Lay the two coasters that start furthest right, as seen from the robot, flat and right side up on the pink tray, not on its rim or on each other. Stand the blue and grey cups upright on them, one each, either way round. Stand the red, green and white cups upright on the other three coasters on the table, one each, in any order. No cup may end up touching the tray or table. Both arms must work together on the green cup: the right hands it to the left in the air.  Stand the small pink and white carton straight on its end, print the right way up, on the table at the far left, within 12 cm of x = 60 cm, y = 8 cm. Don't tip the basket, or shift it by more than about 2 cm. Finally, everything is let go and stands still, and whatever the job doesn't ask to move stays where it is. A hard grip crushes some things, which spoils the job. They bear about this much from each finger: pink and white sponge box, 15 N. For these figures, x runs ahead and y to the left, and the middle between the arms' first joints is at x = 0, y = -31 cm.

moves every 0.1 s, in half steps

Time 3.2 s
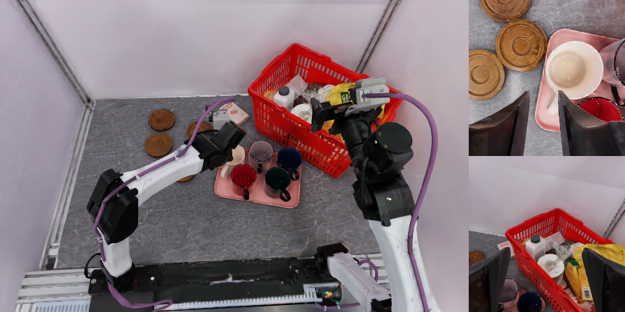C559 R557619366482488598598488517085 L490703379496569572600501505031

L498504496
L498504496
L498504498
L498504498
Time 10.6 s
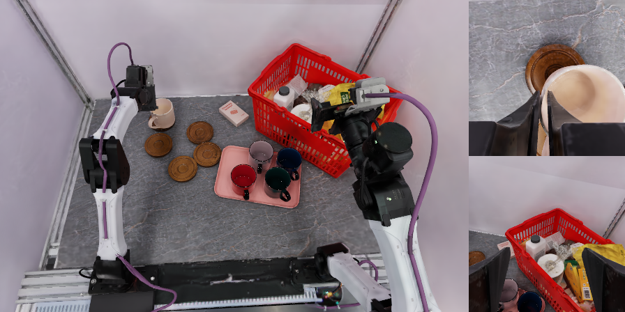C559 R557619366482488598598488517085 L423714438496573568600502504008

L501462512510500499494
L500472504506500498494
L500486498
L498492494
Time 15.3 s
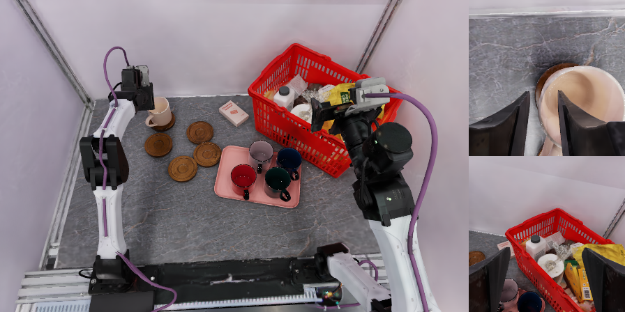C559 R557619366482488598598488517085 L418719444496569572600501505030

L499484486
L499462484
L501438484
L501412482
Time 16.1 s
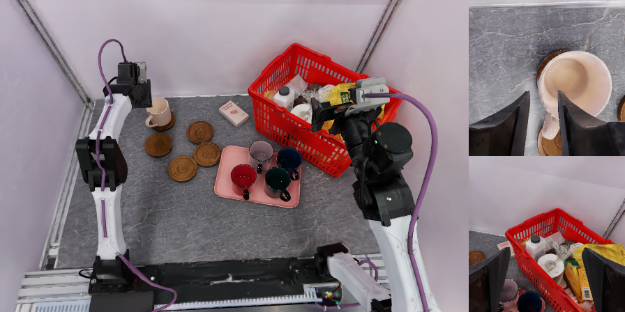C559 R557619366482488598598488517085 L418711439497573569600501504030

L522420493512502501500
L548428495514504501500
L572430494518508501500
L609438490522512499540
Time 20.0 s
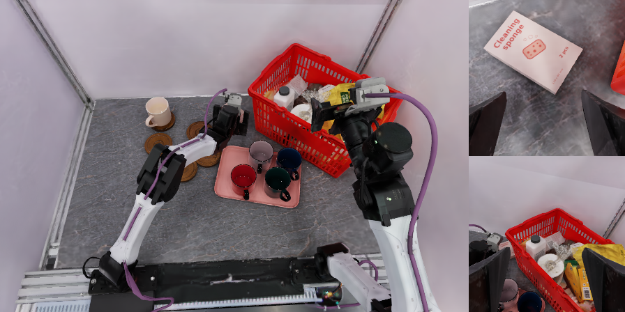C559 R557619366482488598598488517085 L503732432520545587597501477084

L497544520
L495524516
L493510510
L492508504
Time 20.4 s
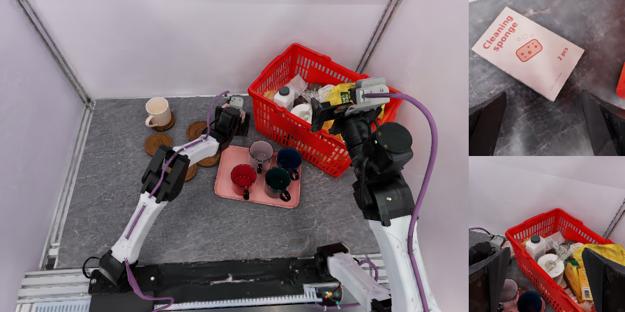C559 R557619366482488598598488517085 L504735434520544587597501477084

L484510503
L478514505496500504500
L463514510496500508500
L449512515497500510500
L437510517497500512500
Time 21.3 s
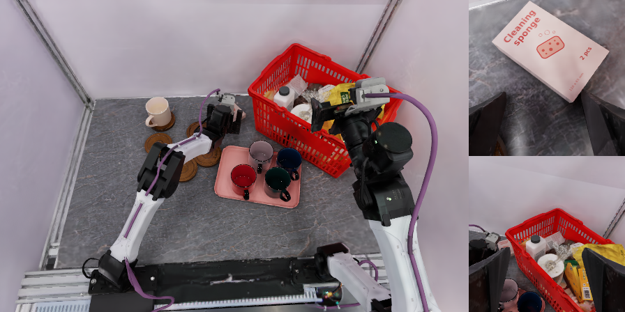C559 R557619366482488598598488517085 L495736438518544588598504479084

L428492506497504516500
L423492508497502518500
L421492510497502518500
L434492504497502516500
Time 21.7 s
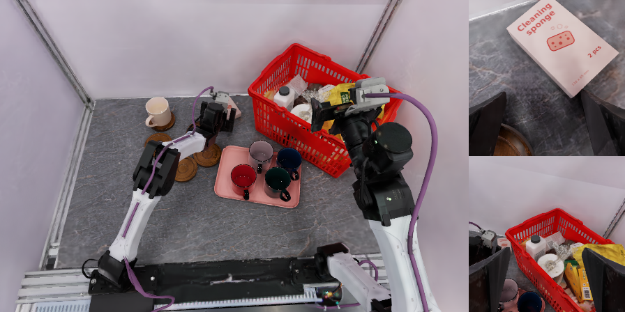C559 R557619366482488598598488517085 L488736441516543589597508479084

L444494501495504514500
L458490490495500510500
L465486480496498506500
L474468471500488500500
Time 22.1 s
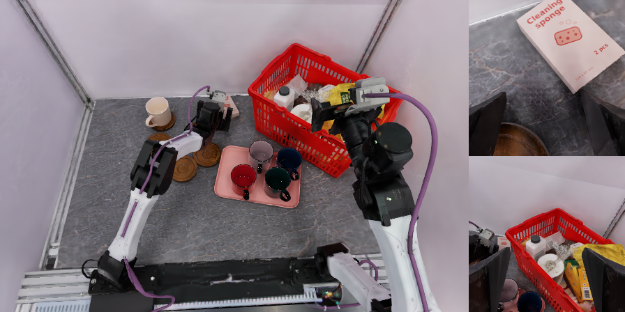C559 R557619366482488598598488517085 L485736442515543589597510479084

L482452465502482494500
L508438472507474490500
L537424482511472485500
L561426491513476485500
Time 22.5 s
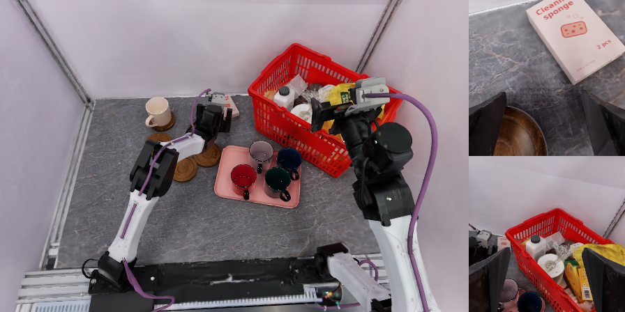C559 R557619366482488598598488517085 L486733438506541591599507490084

L566428500513480485500
L542450504509484488500
L512492501498486496500
L488534495490488503500
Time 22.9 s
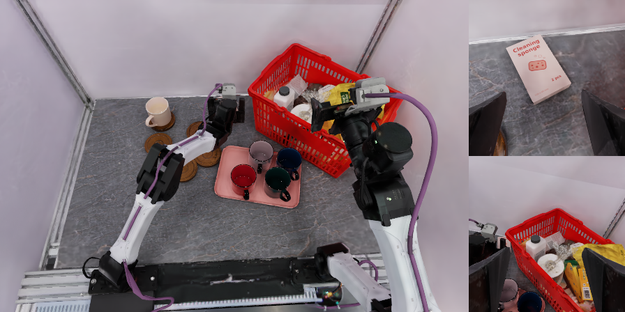C559 R557619366482488598598488517085 L497719440506531595600499494084

L482548491488492507500
L480540493488494507500
L482526495492496506500
L484518495492496504500
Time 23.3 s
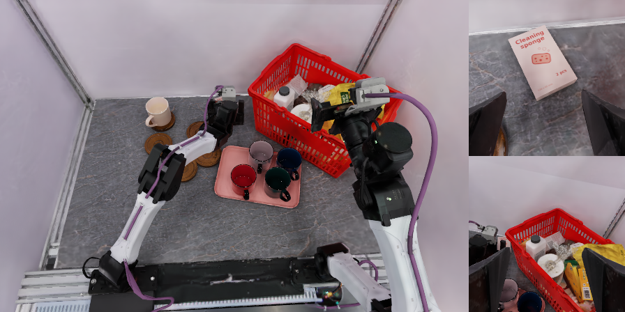C559 R557619366482488598598488517085 L496723439502534594600500497084

L486518495494498504500
L488516497494498504500
L490512497
L494510498
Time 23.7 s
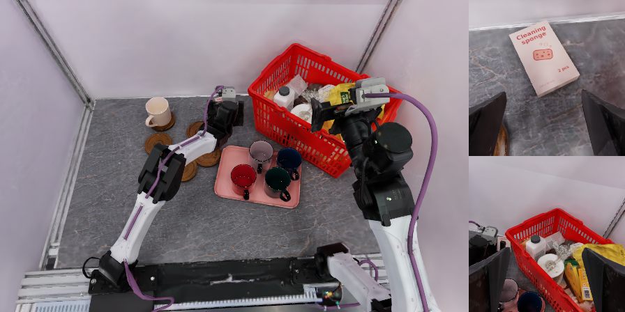C559 R557619366482488598598488517085 L495724439501536593600501498084

L496506498
L498504500
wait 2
L502504504502502502500
L506506508504502504500
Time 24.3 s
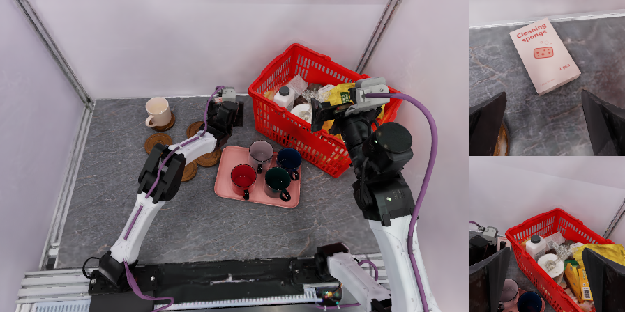C559 R557619366482488598598488517085 L495725438501537593600502498084

L515514521507506510500
L526516535513510515500
L530512544519512519500
L530506544521514519500
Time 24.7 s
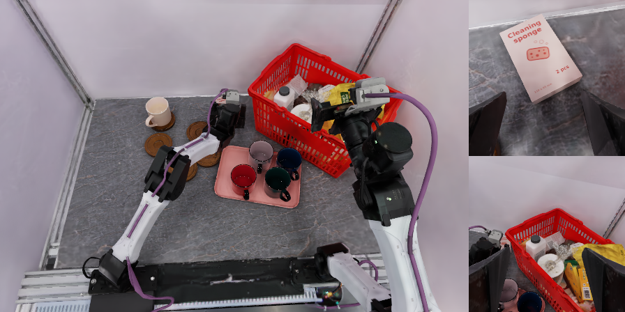C559 R557619366482488598598488517085 L497732442501535594600509495084

L524498539521514519500
L520486539521514515500
L518478533519512513500
L518478529517512511500
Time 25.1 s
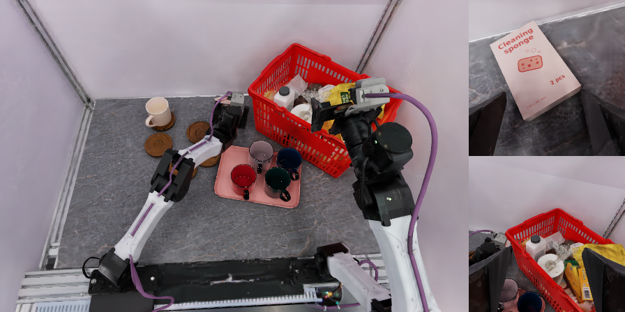C559 R557619366482488598598488517085 L499735447503529596598517492084

L517482523514512509500
L515486521514512509500
L511488517512510507500
L509490515510510507500
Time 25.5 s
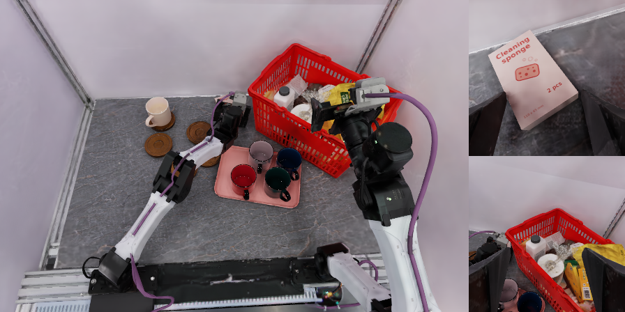C559 R557619366482488598598488517085 L500734449504525597597521490084

L507490512508508504500
L507492510506508504500
L506492508504506502500
L506492506504506502500
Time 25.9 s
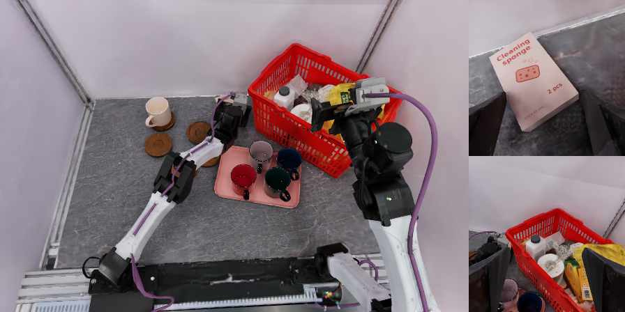C559 R557619366482488598598488517085 L500734450505524597597522490084

L500492506
L498494506502504502500
L486494503498500502500
L474494499494496500500
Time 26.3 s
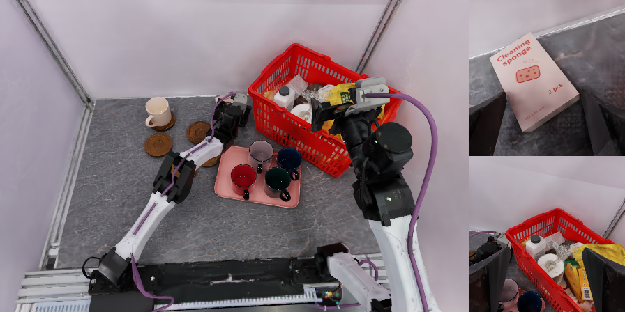C559 R557619366482488598598488517085 L500734450505524597597522489084

L466496492492492498500
L459498486488490493500
L453500481485488489500
L449502481483488487500
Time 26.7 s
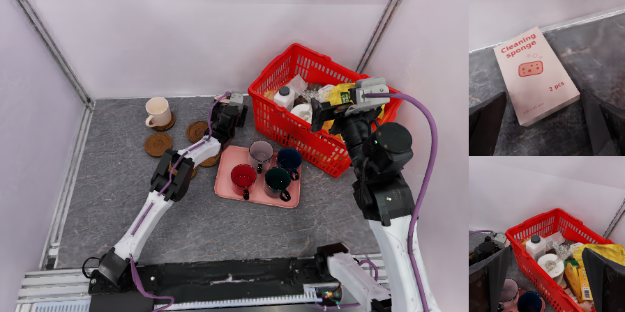C559 R557619366482488598598488517085 L497734449503526596598517492084

L451502479483488483500
L453502479483488483500
L457502478483490483500
L461500478485492481500
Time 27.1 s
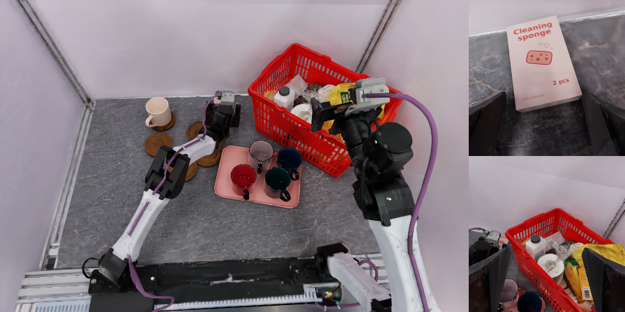C559 R557619366482488598598488517085 L491736447501531595600508497084

L469500478487494485500
L475498481489496489500
L485494485490498495500
L489492487492500498500
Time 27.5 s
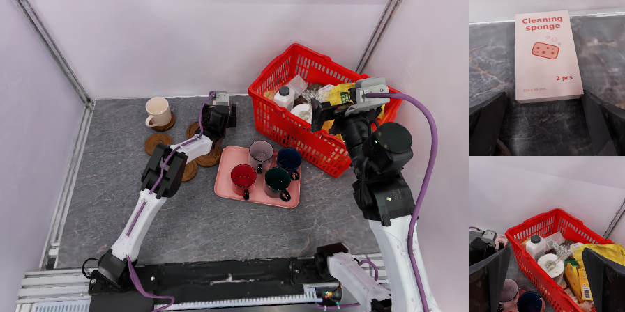C559 R557619366482488598598488517085 L489736446500533594600501500084

L489492487492500502500
L489492487492500502500
L489492487492500502500
L491492489494500502500
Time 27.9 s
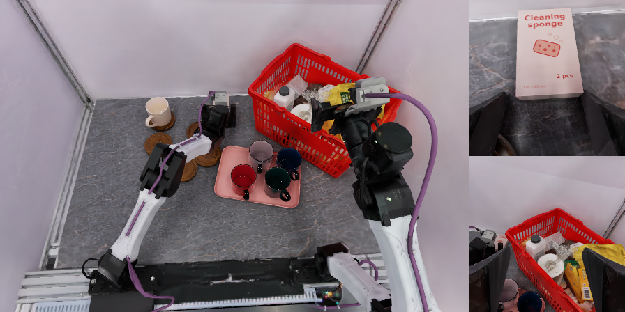C559 R557619366482488598598488517085 L488736445499535594600501500084

L494492494
L498492498
L502492502
L504492502
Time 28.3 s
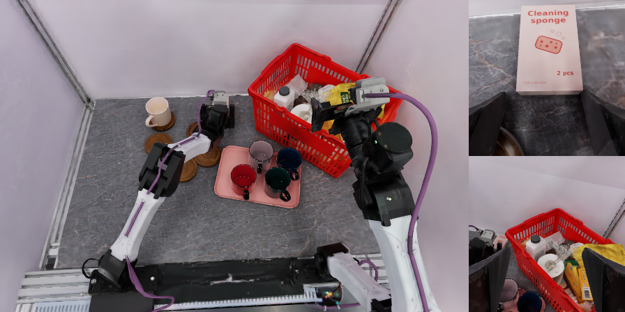C559 R557619366482488598598488517085 L487736444499537593600502500084

L504492502
L504492502
L504492502
L504492502
L502492502
L502492502
L502494502
L502494502
L502492502
L502492502
L504494502
L502494504
L502494504
L502494504
L502494504
L508492502
L512492503
L512492509504502500500
L511492517506504500500
L508490534510508499500
L511492547514512499500
L507504548510510501500
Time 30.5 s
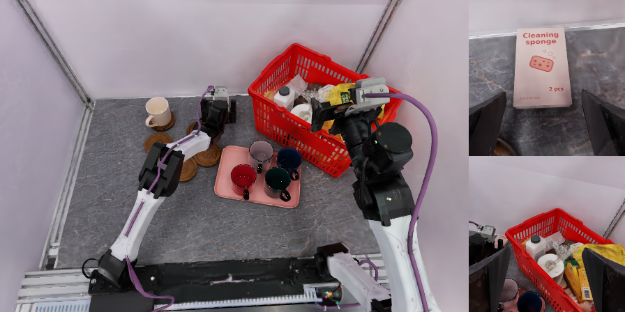C559 R557619366482488598598488517085 L489729448503531595600500497084

L500534542504506504500
L497560526496502506500
L497570512490502507500
L498570502487502509500
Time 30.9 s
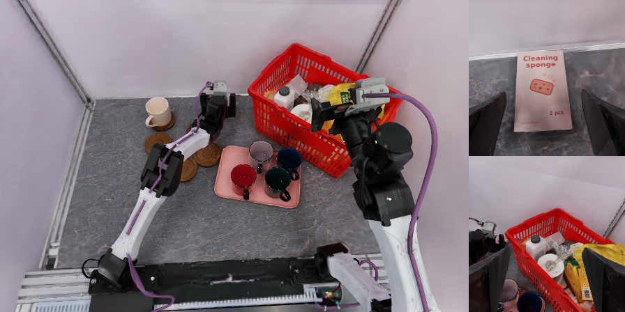C559 R557619366482488598598488517085 L489727453505527596600498496084

L498564498488502507500
L496560498490502507500
L496560498490502507500
L496560498490500507495
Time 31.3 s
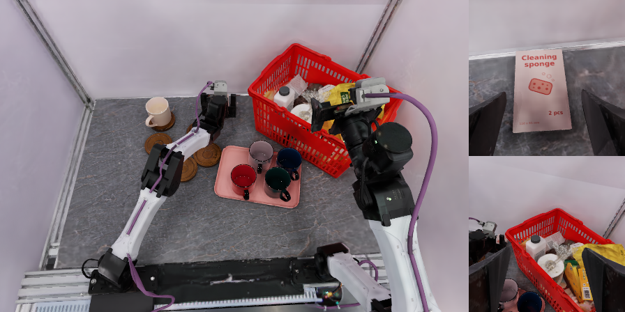C559 R557619366482488598598488517085 L489728453505527596600499495084

L494558498492500508495
L494546496492500506492
L494524498496500504492
L498498502500500500492
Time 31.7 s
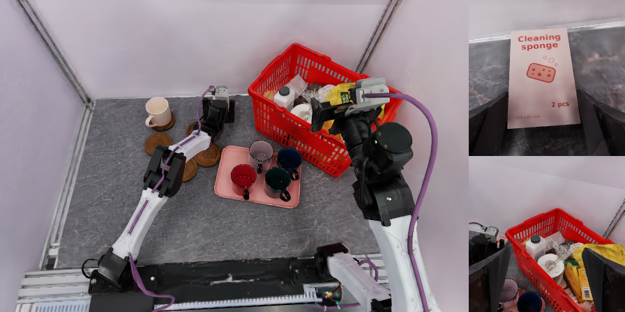C559 R557619366482488598598488517085 L489736453505532594600502494074

L500488502502500498492
L500488502502500498492
L502490502502500498492
L502490502502500498494
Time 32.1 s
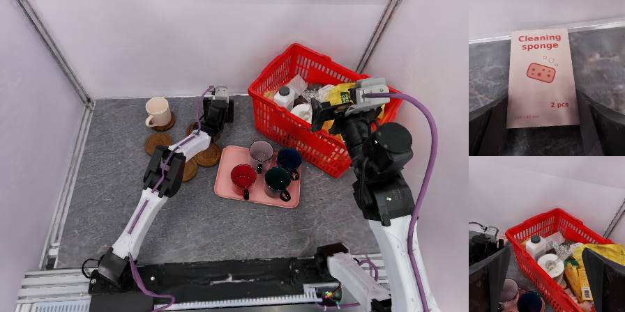C559 R557619366482488598598488517085 L489736453505532594600502494069

L502490502502500498495
L502490502502500498495
L502490502502500498506
L502490502
L502490502
L502490502
L502490502
L502490502
L500482500
L500472500
L498450496
L498424494
L493400482
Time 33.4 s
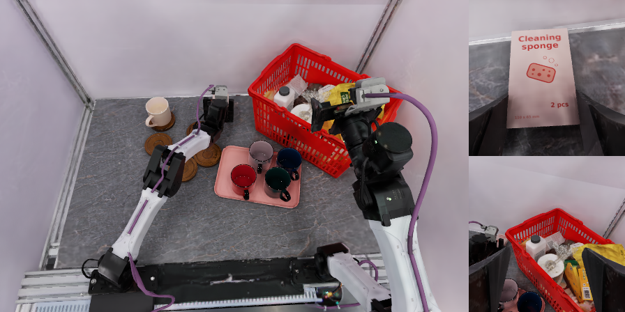C559 R557619366482488598598488517085 L488734453505533594600502494069

L488382471
L473384446500500500500
L462392428
L443412401496500500500
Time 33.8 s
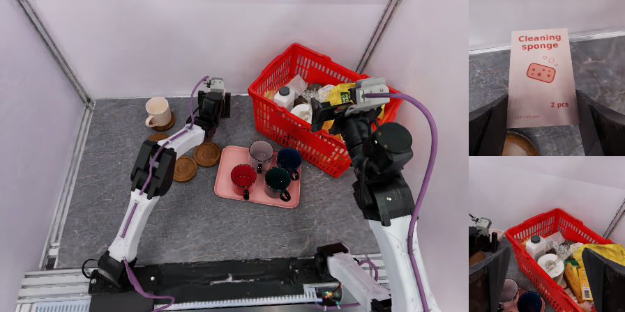C559 R557619366482488598598488517085 L484719444505535594600503494069

L432418388498502498500
L416428381500502498500
L406434383502502496500
L394448386504502496500
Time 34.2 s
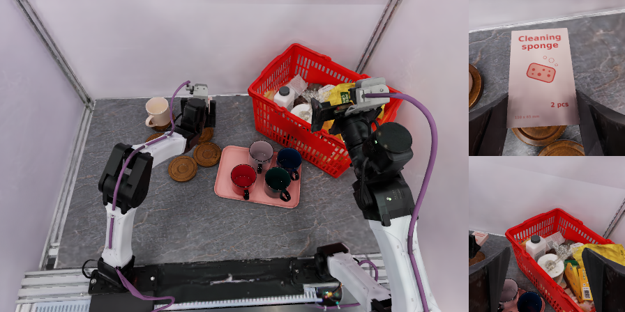C559 R557619366482488598598488517085 L470710425505539592600503494069

L388464388504502496500
L382484391504504498500
L379498395504506498500
L375510399506508498500
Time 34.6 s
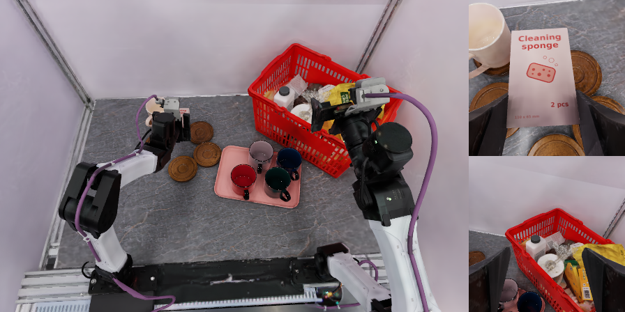C559 R557619366482488598598488517085 L449708408504540592600501495069

L371518403508508498500
L371526407510510501500
L375530413512512501500
L380536417514514501500
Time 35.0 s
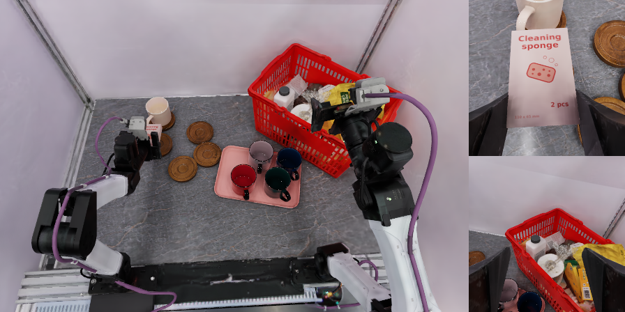C559 R557619366482488598598488517085 L427712394502539592600500497069

L384542422514516501500
L402542431514518501500
L417540437514520503500
L445536451514522503500
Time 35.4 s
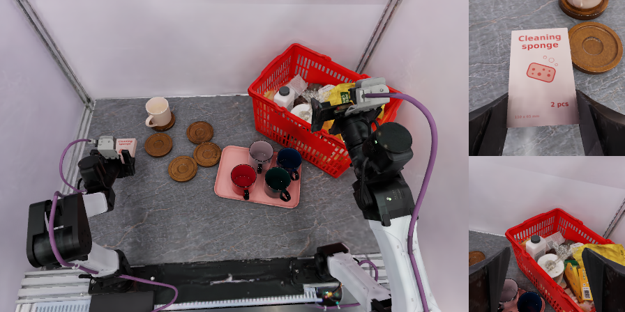C559 R557619366482488598598488517085 L403719382501534594600499499069

L462546460510522503500
L490548471504520502500
L507540478504518502500
L521524485504514502500
